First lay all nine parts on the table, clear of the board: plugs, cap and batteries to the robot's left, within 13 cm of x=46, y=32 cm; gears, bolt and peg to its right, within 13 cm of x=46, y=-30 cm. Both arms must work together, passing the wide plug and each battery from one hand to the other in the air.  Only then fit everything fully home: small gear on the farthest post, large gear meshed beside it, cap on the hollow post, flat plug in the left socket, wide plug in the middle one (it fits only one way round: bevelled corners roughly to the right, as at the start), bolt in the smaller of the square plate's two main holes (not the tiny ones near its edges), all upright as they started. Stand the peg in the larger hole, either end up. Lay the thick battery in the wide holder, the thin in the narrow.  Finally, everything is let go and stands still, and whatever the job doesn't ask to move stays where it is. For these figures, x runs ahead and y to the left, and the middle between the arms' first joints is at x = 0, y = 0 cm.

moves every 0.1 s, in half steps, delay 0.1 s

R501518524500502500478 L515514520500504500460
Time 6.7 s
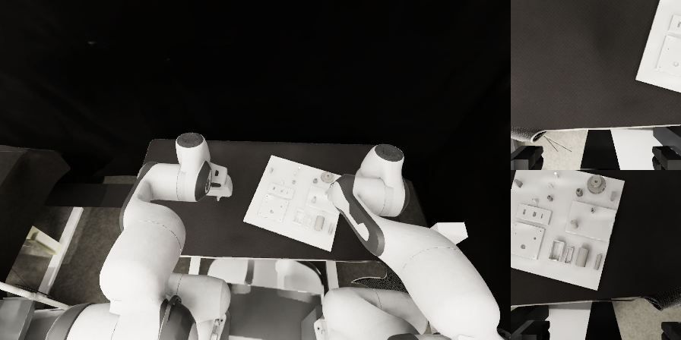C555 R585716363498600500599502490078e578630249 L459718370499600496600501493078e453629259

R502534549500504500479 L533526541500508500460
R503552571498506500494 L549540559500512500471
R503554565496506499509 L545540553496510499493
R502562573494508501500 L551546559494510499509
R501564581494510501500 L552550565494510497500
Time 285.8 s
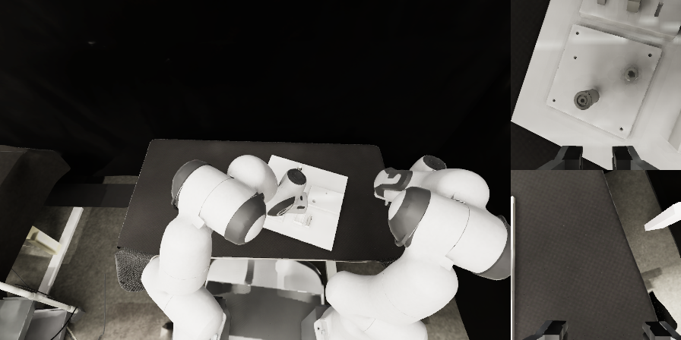C555 R641753382500600499594500465053e594628304 L522773383485599501599515504021e482635323

L422482492505474495500
L412484494505470493500
L430484495505476495500
L424484494505476495500
L422484494505474495500
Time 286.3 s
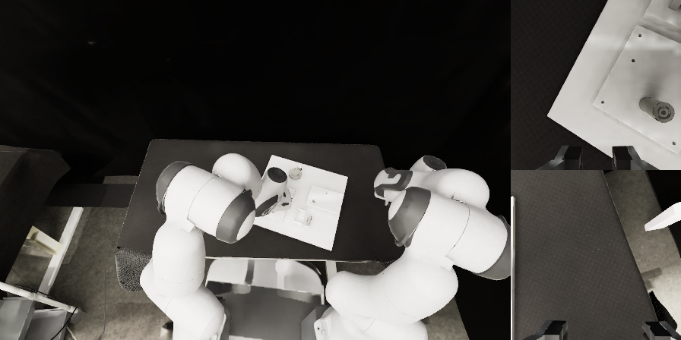C555 R641753382500600500594500465053e594628304 L508772384487599500597513518021e476633322

L412484494505470493500
L432486495505476495500
L428486494505476495500
L424486494505476495500
L414486494505472493500
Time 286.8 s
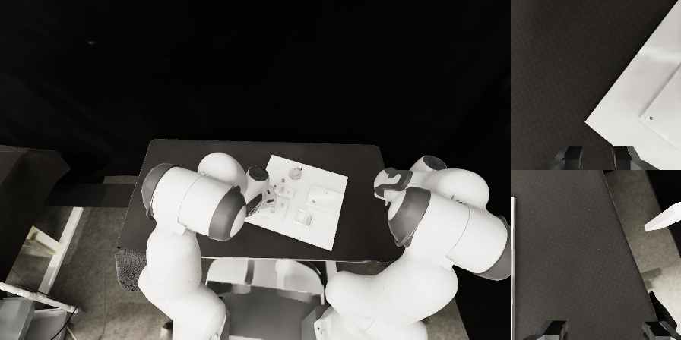C555 R641753382500600500594500465053e594628304 L495772384489599499594511533021e470631320

L432486495505478495500
L428486494503478494500
L426486496503478494500
L414488496505476493500
L432488497505482495500
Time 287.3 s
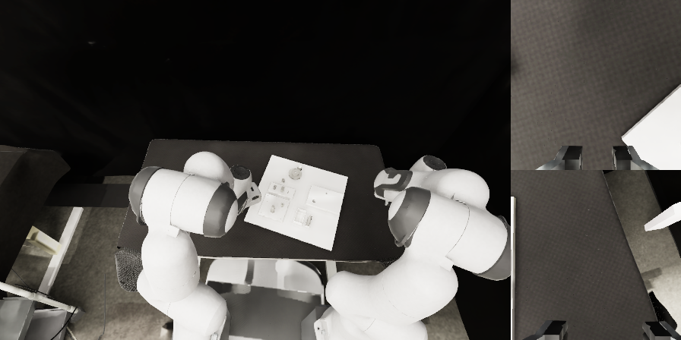C555 R641753382500600500594500465053e594628304 L480772384492600498587508548021e466630320

L426490496505482495500
L424490496505478495500
L415490499505476493500
L434490497505482495500
L430490497505482495500
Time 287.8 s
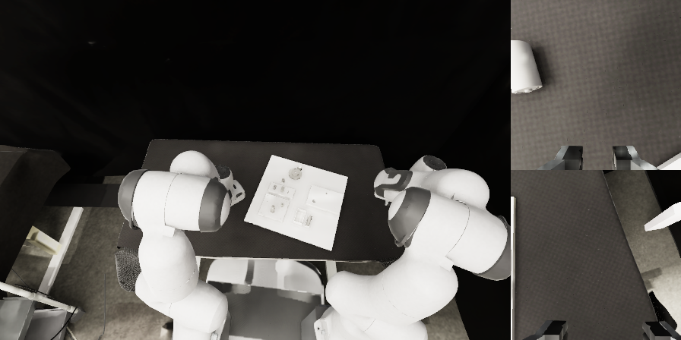C555 R641753382500600500594500465053e594628304 L465773384495600498579506560021e461629320

L426490498505480495500
L415492499505476493500
L434492499505482495500
L432496499504482497500
L436500499504484497500
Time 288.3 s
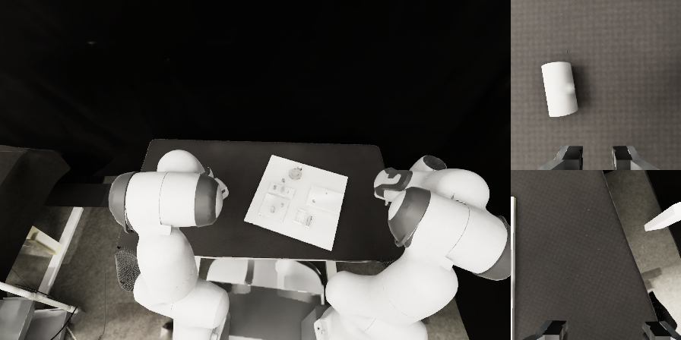C555 R641753382500600500594500465053e594628304 L452773384498600498570503571021e458629320

L437502500504484497500
L439504500503486496500
L449506501502488498500
L464514501502492500500
L475522505502494500500
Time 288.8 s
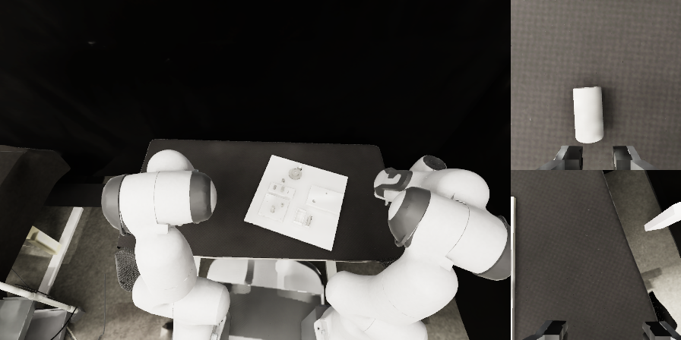C555 R641753382500600500594500465053e594628304 L442773384500600499562500578021e455629321

L485526506
L487530504
L487532506500498502500
L487530508
L487528510
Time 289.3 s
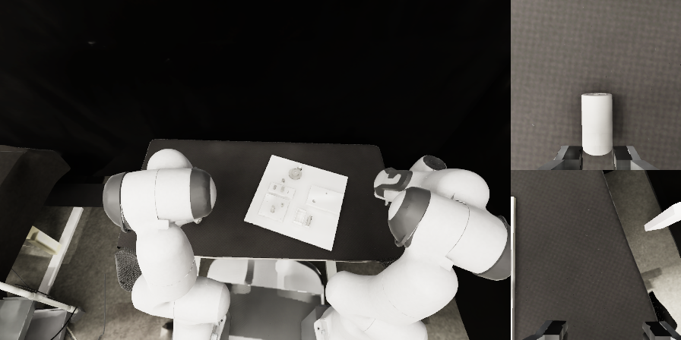C555 R641753382500600500594500465053e594628304 L440776383501600500560500580021e454630323

L488522515
L492518515
L494514515
L496510516
L496510514
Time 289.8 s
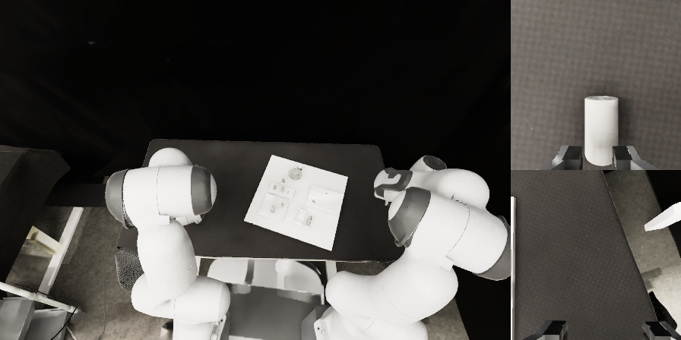C555 R641753382500600500594500465053e594628304 L439778383501600500560500580021e454632326

L494510513
L494510511
L497508508
L497506506
hold
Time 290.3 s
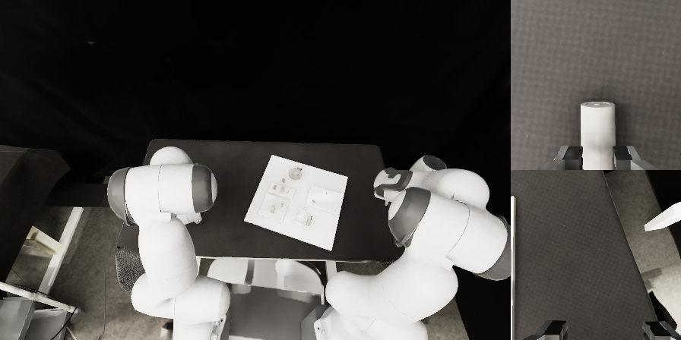C555 R641753382500600500594500465053e594628304 L438779384500600500560500580021e454633328

hold
L500496498
L500496498
L500496498
L500496498
L502496498
L502496498
L502496498
L502496498
L502496498
L502496498
L502496498
L500496498
L500496498
L500496498
L500496498500498498535
L500496498500498498535
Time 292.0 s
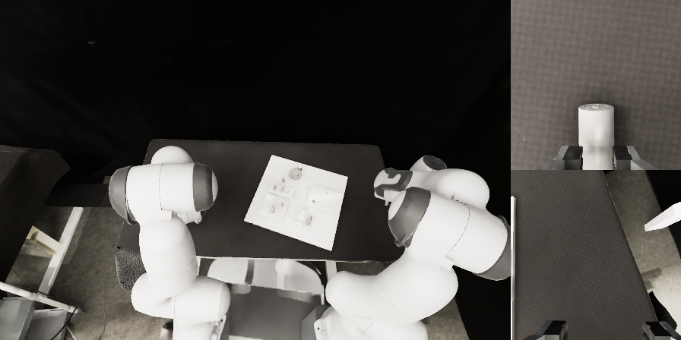C555 R641753382500600500594500465053e594628304 L438779385500600500560500580032e454633328

L501496496500500500524
L501498496
L501498496
L501500496
hold
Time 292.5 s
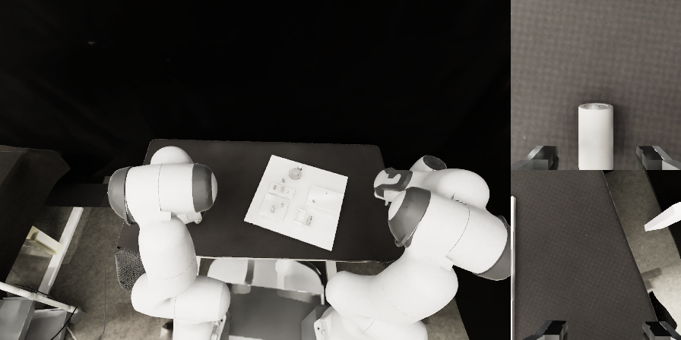C555 R641753382500600500594500465053e594628304 L438779385501600500560499580057e454633328

L500512498
L500522500
L498530502
L497536504
L496540503
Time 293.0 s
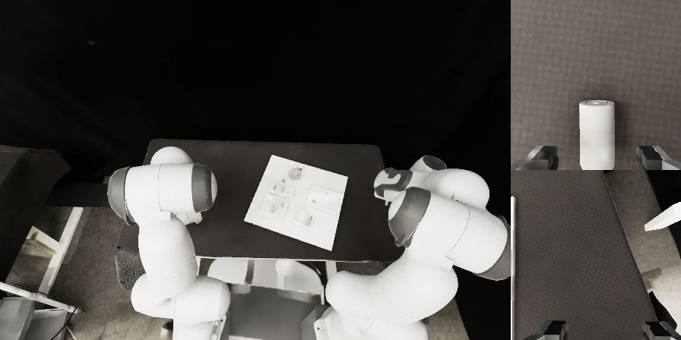C555 R641753382500600500594500465053e594628304 L439779384501600500561499580057e454633328

L493544505
L495546505
L495546507
L495542509
L494538511
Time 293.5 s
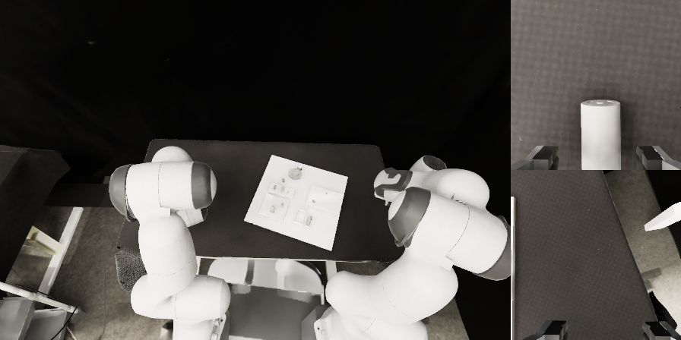C555 R641753382500600500594500465053e594628304 L439783383501600500561499579057e453634331

L496532514
L496528516
L496526516
L496526516
L496526514
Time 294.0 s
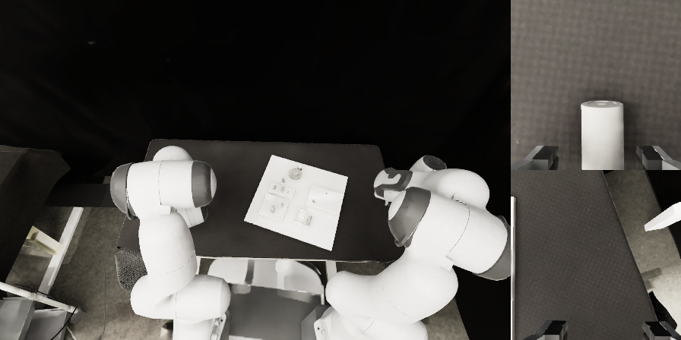C555 R641753382500600500594500465053e594628304 L439784383501600501560499580057e453636333

L497522508
L497516504
L498508500
hold
L500492498
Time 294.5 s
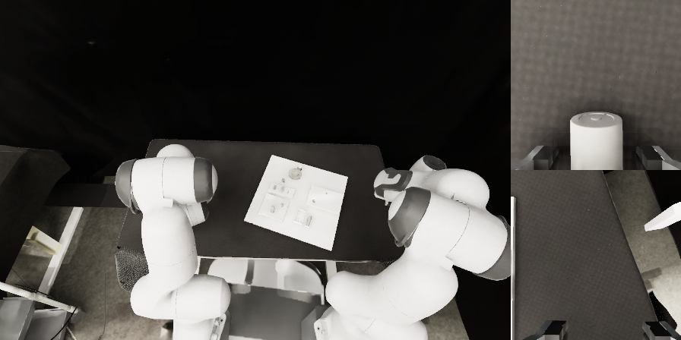C555 R641753382500600500594500465053e594628304 L438788385500600499560500580057e453638337

L502490498
L502490498
L502490498
L502490498
L502490498
L502490498
L503492496
L503494494
L501496492
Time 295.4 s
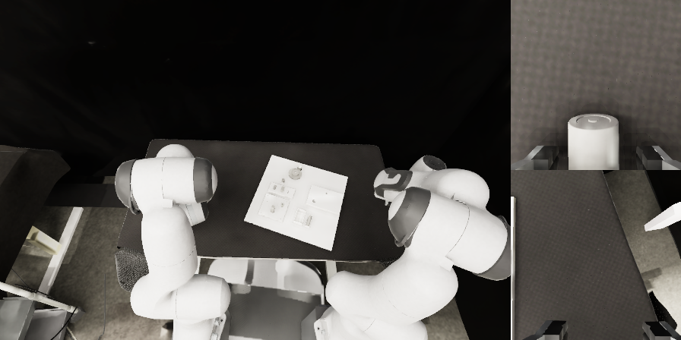C555 R641753382500600500594500465053e594628304 L438787386500600501560500580057e453638337

L501498492
L501500492
L501500496
hold
hold
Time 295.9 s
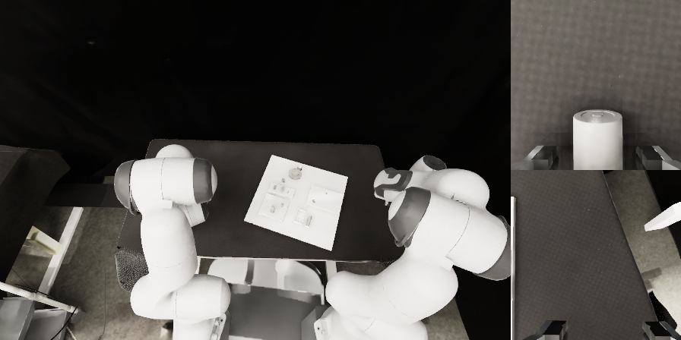C555 R641753382500600500594500465053e594628304 L438787384500600500560500580057e453638336

hold
L500500500500500498460
L500500502500500500460
L500500502500500500460
L500500502500498500468
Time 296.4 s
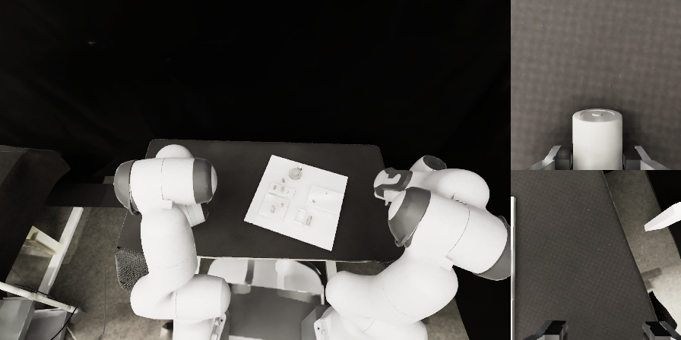C555 R641753382500600500594500465053e594628304 L438787384500600500560500580032e453637336

L500500502500498500468
L500500502500498500468
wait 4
L500478500
L500456500
L528444500500510500490
L559440500502520500490
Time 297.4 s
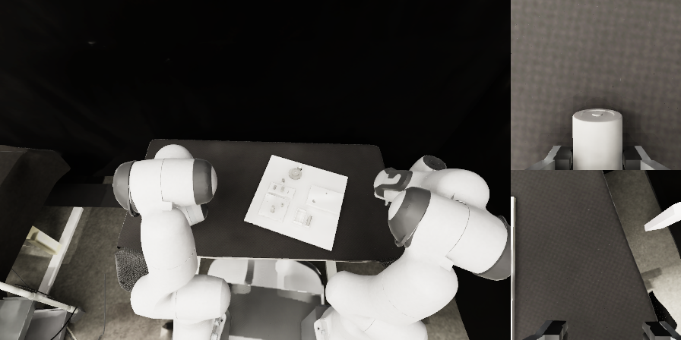C555 R641753382500600500594500465053e594628304 L438783385501600500560500580032e454636333

L586444493502528502490
L598456489502532502490
L599466485500532502490
L597474487500532502490
L568484489499524504490
